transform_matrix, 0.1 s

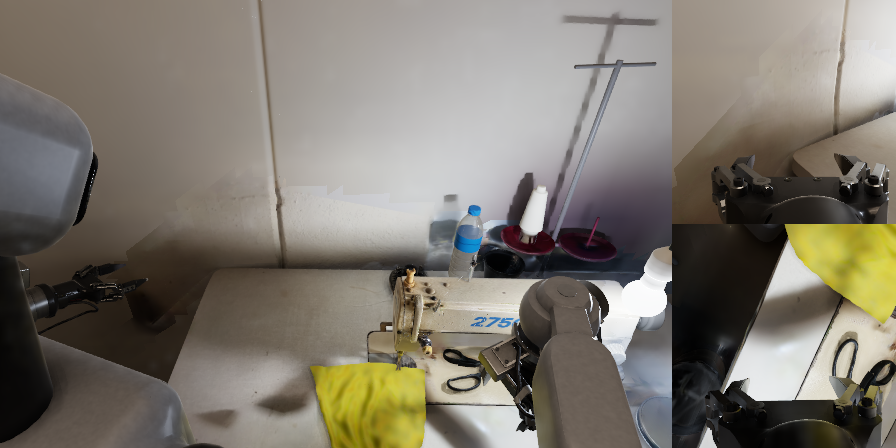R 403 -505 74, 16 3 -99, 71 69 14, 88. L 417 316 133, 92 -28 -28, -28 -96 3, 88. Camera -107 -373 779, 77 28 -57, 34 -94 0
right matrix: -0.683 0.712 0.162 0.403 0.725 0.688 0.033 -0.505 -0.088 0.140 -0.986 0.074; gripper: 0.088
left matrix: 0.276 -0.282 0.919 0.417 -0.054 -0.959 -0.278 0.316 0.960 0.027 -0.280 0.133; gripper: 0.088

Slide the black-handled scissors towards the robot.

right matrix: -0.761 0.583 0.283 0.418 0.610 0.793 0.006 -0.497 -0.221 0.177 -0.959 0.063
